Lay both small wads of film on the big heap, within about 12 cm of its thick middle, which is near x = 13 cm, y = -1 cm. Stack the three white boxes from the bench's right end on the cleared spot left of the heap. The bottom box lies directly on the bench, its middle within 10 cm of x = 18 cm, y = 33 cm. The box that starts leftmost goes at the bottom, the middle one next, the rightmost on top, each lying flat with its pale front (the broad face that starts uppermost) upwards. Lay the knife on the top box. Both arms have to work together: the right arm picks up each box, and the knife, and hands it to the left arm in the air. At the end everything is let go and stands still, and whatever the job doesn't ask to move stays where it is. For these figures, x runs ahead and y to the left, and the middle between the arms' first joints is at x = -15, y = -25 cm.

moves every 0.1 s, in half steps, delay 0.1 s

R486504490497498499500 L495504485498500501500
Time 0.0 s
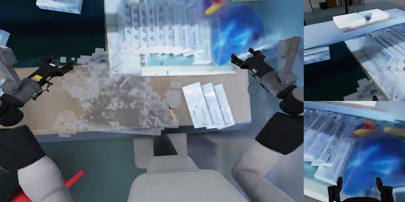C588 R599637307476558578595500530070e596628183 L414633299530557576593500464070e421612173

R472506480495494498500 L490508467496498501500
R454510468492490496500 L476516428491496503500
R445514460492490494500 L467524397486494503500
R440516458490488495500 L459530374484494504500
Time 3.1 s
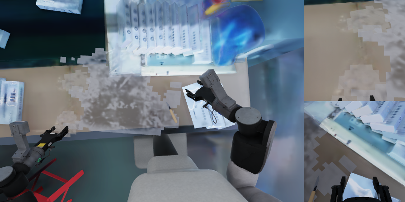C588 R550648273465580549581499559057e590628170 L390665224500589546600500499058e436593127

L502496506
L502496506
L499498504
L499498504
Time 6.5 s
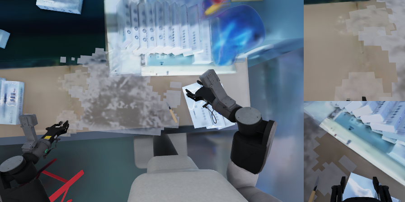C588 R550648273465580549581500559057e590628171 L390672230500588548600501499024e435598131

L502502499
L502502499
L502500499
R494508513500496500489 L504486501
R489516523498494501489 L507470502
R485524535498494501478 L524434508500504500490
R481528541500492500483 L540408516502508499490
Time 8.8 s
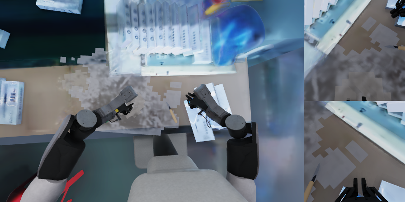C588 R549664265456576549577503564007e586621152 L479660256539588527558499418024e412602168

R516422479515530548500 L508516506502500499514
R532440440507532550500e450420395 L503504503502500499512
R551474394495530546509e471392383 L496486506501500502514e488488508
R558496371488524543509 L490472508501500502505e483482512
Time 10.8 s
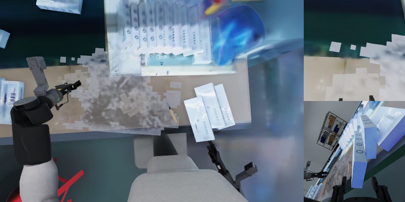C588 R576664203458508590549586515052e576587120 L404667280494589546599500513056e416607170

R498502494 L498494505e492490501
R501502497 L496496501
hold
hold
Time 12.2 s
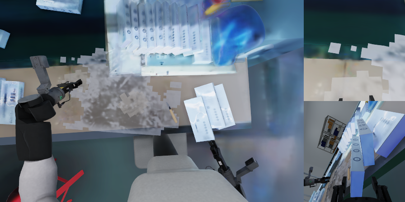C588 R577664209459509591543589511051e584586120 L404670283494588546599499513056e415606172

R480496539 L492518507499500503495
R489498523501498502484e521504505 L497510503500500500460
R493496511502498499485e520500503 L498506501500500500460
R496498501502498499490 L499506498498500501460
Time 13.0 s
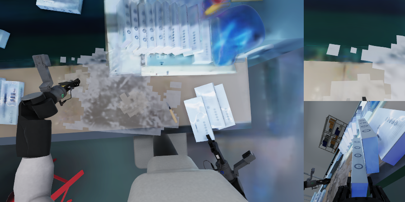C588 R574664215458508590542590512032e589587121 L404672284494588547599500513024e412603174

R499498503500500500482 L501504497
R499500503500500500482
R500502500500500500486
R500502500500500500486
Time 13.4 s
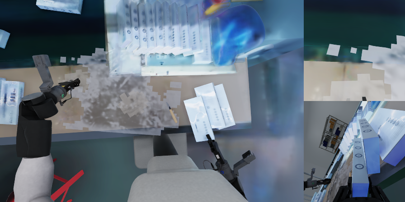C588 R574663215458507590542590512029e589587121 L404672284494588547599500513024e412603174

R500500500500500500486
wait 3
L501502497
hold
L501504497
L501504497
L501504497
R500488500 L503488497
R497474499 L507472495
R484434502495502510490 L522436490500504500490
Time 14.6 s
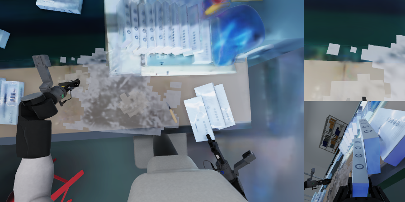C588 R573662216458508590542590512029e589585121 L404671284494589546599500513024e412602173

R472402506490502520490e521408475 L536408487502510499490e476462481
R449390529486496531490e532412482 L573426472503530501490e456428467
R426398548481488536490 L598460452501546504490
R415430582489480534490 L619490436498554501490
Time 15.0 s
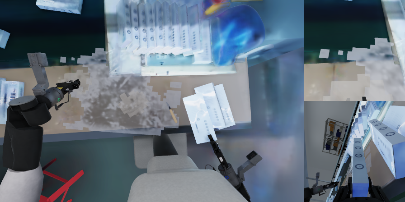C588 R567646220456510589528596503029e592575118 L415658280501588547600499500024e407594169

R414466603493474528490 L619496436498556501490e465410479
R408484616498472524490 L621496435498556501490e468416494
R401482614501472521490 L621498435499556503490
R390484603504474516490e492630567 L600512447498542501490
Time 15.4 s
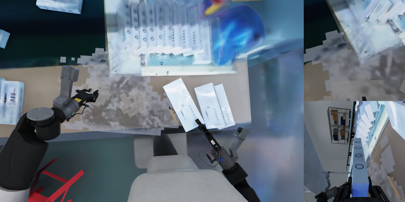C588 R549642238440509580509600496029e598586124 L439656268518588544592500462024e401580165

R386482596505474513490e476624575 L577526460498528501490
R378482586506476511490 L544532476500514500490
R376480581507478508490 L524528491
R376484568506478506490 L508516499500502500514
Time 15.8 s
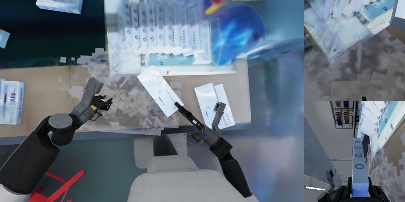C588 R526642255427505568503600496029e594608138 L452662260525588539585500447024e399575167

R381484564506480506490 L501504504500500500512
R411484549506486504490 L497480503506500498513
R440484534506490504490 L497464499511500494505
R474490516503496503490e510516533 L507440495510494475500
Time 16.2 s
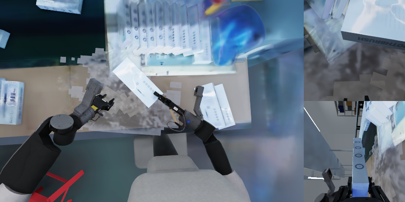C588 R506641265419502558501600499029e588621152 L452661261526587542585500447037e400575166

R489492506e519506519 L513426493510488458500
R497496499 L516442503504478447500
R498494501 L524466506494474441500
R499494503 L526480512488474438506
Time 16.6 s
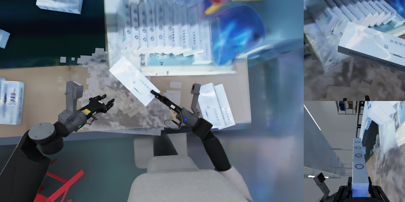C588 R504641266418501558501600499029e589623156 L457649260547574548585474455038e405578153

R499494503 L525482517490476438506
R500494500e515500507 L527486516490476438506
Re518500508 L526486514488476436500e534558488
L528486513488476436500e540562488
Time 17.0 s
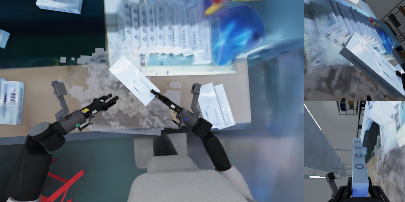C588 R504640267418500558500600500029e590623156 L463646262568552552570434473045e409586150

L527484516488474436500
L529486515488476436500
L529486515488476436500
L528486513487478441506
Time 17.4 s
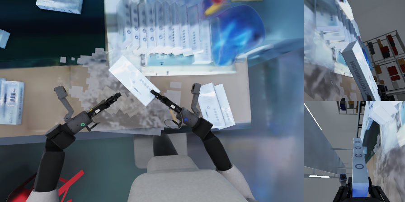C588 R504640267418500558500600500029e591623157 L469643264576523561536407490046e418597148

L530486513488478443506
L522488509493484458505
L515494505495490474500
L505494507498496488500
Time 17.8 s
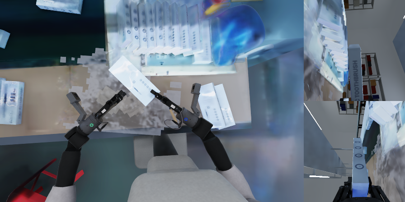C588 R504640267418500558500600500029e591623157 L474640266572502570503400500052e426604146

L501498504
hold
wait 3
L516500520502498499496
L532500535
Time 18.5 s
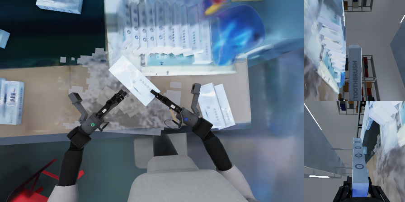C588 R504640267418500558500600500029e591623157 L475640267571500571500400501052e428606146

L545498541502498499492
L543496544502498499494
L529496528502498499467
L510494511502498499470
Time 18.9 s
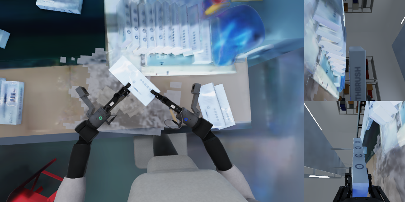C588 R504640267418500558500600500029e591623157 L482641274570500572500400500039e431611150

L501498502500500500480
L500500500500500500486
L500500500500500500486
L500498500500500500486
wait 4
R500500500500500500516
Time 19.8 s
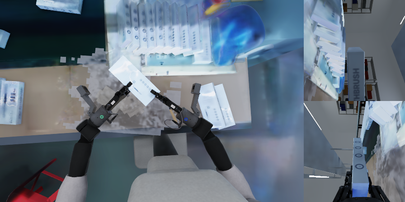C588 R504640267418500558500600500029e591623157 L483640275569500572500400500029e431612151

R500500500500500500516
R500502500500500500513
R500504500
R500506500
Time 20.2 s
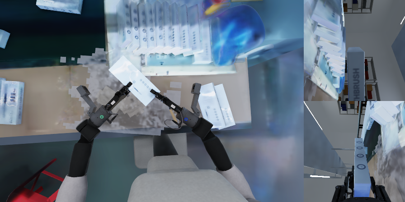C588 R504639267418499558500600500043e591623157 L483640275569500572500400500029e431612151

R500504500
hold
R515502488 L482500498
R531502478 L463498496
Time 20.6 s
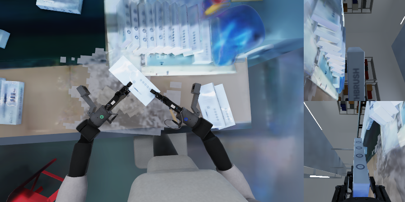C588 R504640267418500558500600500043e593622156 L482640275570500572499400500029e431612151

R575502460500498494500 L416502490498496501490
R609498448500498489500 L382504485496494501490
R632498448502498482500 L358512479491484505490
R640498452503496480500 L353516474487476507490
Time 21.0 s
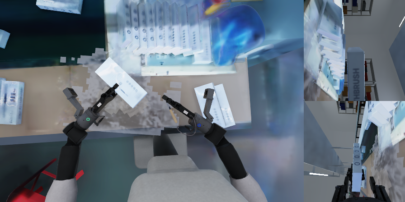C588 R523638258418503557505600502043e605613149 L462639272566501575500400502029e426605148

R643496455503494478500 L354520467482468509490
R643496455502494476500e562412459 L354520465480464509490
R643496453504496475500e545410460 L357518462480464509490
R646496456504498475500 L357518462481464507490e517474460
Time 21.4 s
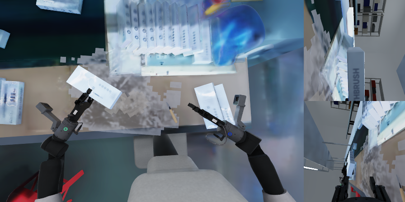C588 R547636251417512554517598505043e618598142 L436642267549513586503401513029e424598140

R643498455502496476500 L355518463481464507490e518480466
R643500455500494477500 L352518462479462507490
R645500454500496477500 L350516462480462509490
R646498456501496474500e505454483 L352516462482462509490
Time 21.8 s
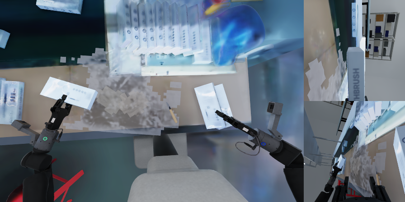C588 R575634242417522552531595509043e625583138 L408645260525527593502404527029e426594134

R629520462501492472500e505478496 L357518464482464509490
R613536472502490470500 L360520465482466509490e508516506
R549564489499486473500 L391542473487476505490e507534521
R494584502496484476500 L418556485496484501490
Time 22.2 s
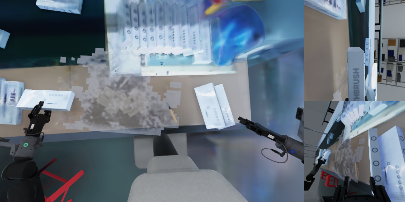C588 R598640235420538547549586513043e627577138 L380650253501540592500408540029e426593134

R469570507496486484500e509536524 L454560495498492501490
R475548507499490490500e502534516 L474550499
R487522507501496496500 L490526501
R497506503 L496510501e505514509
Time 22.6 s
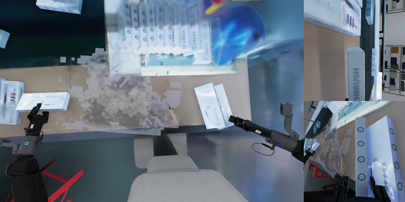C588 R595652236421547539556581515043e630581142 L372660251496541591498409541029e426598139

Le506512504
hold
hold
hold
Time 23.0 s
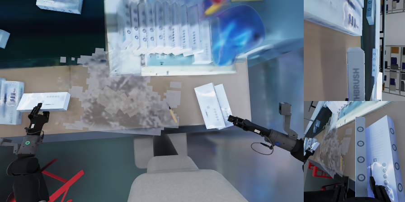C588 R594653236421548539557581515043e630582143 L372661252496541591498409541029e426599140

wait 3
R487512507 L499508498
R473522514501498497500 L500516500
R466522517 L502518499
R466514517 L503516501
R469512513501500502495 L502510499500500500514
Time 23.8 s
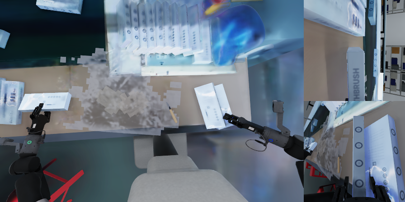C588 R590657239422549538558580516043e630585145 L371664252496541591498409541029e426600141

R468510511501500504495 L502506499500500500510
R479506507501500502490 L502502493502500499517
R493504505501500502492 L502504487500500500510
R499502503501500502477 L502498459500500500507
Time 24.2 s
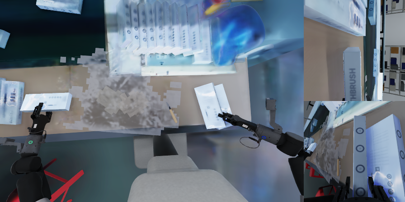C588 R586659241422549539558580516035e629587146 L371664251496541591498409541044e427600140

R500504500501500502481 L504488433
R497488499500500500486 L521448429502502499500
R497474499500500500486 L539410437504506499500
R478434504492504513486 L580408469513516500500
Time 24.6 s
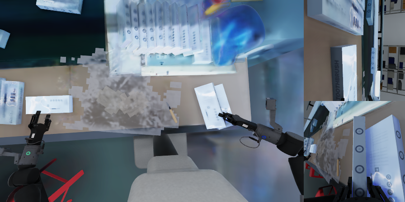C588 R587658241422549539558580516029e629588145 L374656241497538592498408538048e431596133

R460404508484510527490 L614426493519522500500e559488458
R422412526484506533490 L635444515520528497500e550504474
R392434537485502535490 L634450524520530497500
R369458549492494531490 L638474540515538495500
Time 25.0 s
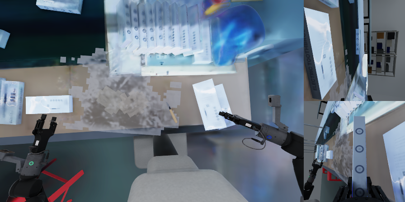C588 R576644244416539538544590503029e626590145 L396642240513526596503403526048e439593125

R362476554499488526490e509562571 L638494548512544492500
R358486555501486525490e518554591 L640498558512548492500
R362494547499484522490 L638498559512548492500e436510546
R361492550497484522490 L636500560512548492500e425508559
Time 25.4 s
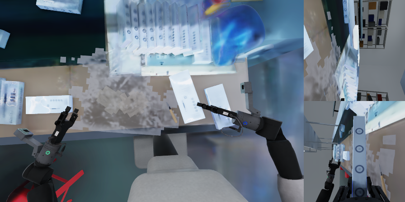C588 R550641254408526531528596502029e625603158 L423639250542516589504401516048e436596130

R361486556498486524490e468572605 L639506554508550493500
R361484556500486523490e459566610 L637504557510550492500
R362490554499484522490 L635500558512548492500
R366486552498486524490 L628500556510546492505e446526609
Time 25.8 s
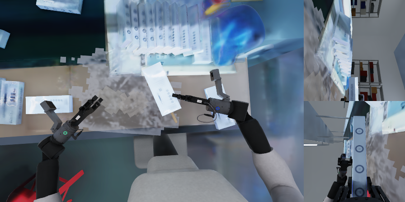C588 R520642265403512520512599501029e616618179 L454640262574506567503400506048e423601146

R371486550499488522490 L626498555511544494500e453522617
R405486536500490517490e449522578 L590502538508532497500
R436486523500494513490e475506560 L561500527505520496500
R472492512500498506490 L526500514502510499500e491502533
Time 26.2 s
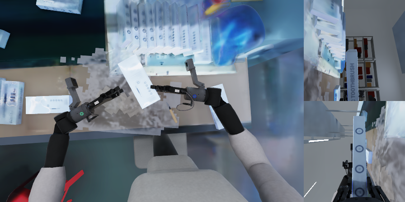C588 R502641272401502514502600500029e605625192 L472640270586501550500400501053e417605162

R488492502 L510500505e488492515
R496492499
R496492499 L501504497
R496492499
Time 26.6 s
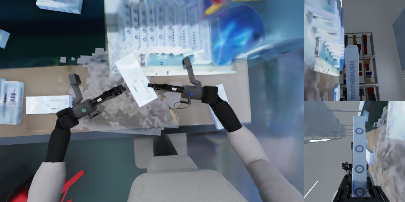C588 R500641273401501513501600500029e604625195 L474640271588500548500400500053e416606166

R497492499
R497494499
hold
hold
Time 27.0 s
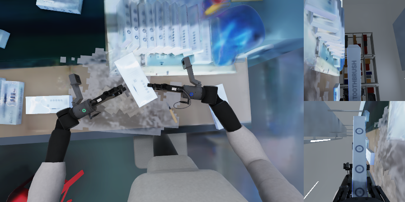C588 R500640273401500513500600500029e604625195 L474640271588500548500400500053e416606166

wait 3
L519500510500498500496
L536500523
L550496527500498500492
L549494529502498499494e506510521
L531494516502500499467e497502516
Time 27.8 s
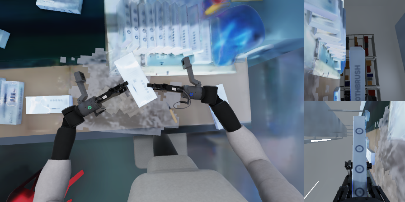C588 R500640273401500513500600500029e604625195 L480641275587501550501400501046e419609167

L514498503500502500470
L503498501500500500480
L502500499500500500486
L502500499500500500486
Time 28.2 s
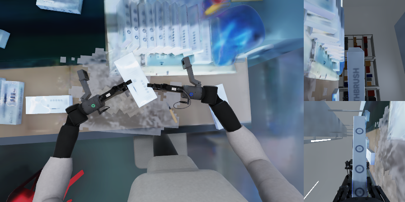C588 R500640273401500513500600500029e604625195 L483640276587500550500400500029e418609169

L502500499500500500486
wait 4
R500502500500498500516
R500502500500498500516
R500502500499500498513
R502506499
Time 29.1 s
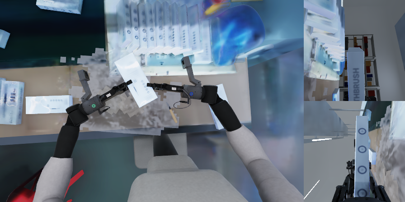C588 R500639273401500512500600500043e604625196 L483640276587501550500400501029e418609169

R502504499
R503506501
R503504501
R516502498 L482496498
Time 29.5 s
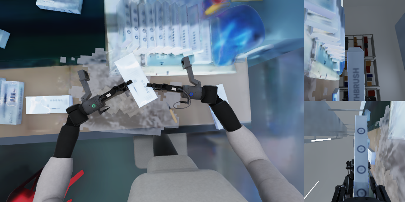C588 R500640273401500513500600500043e605625195 L483640276587501550500400501029e418609169

R533502497 L464498496
R569504492507506489500 L419502493499498503490
R598506488512512481500e585458459 L385504488497494503490e454446497
R607510485519520465500e596444436 L362508482494480506490e450428473
